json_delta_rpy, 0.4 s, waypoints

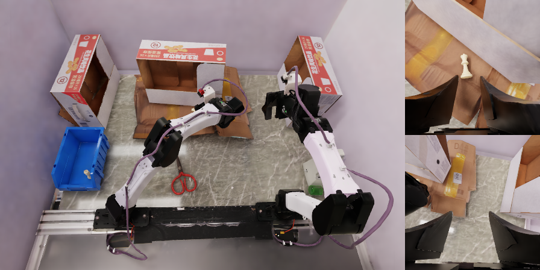R 343 -279 238, 85 19 -48, 21 -98 0, 83. L 408 -12 97, 73 46 -50, 54 -84 0, 49. Camera -191 45 943, 50 -6 -86, -5 -100 4

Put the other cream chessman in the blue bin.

{"right": {"position": {"x": 0.0, "y": 0.3, "z": 0.0}}, "left": {"position": {"x": 2.1, "y": 7.1, "z": -8.1}, "rotation": {"roll": 0.7, "pitch": 1.2, "yaw": 0.1}, "grip": 0.60}}
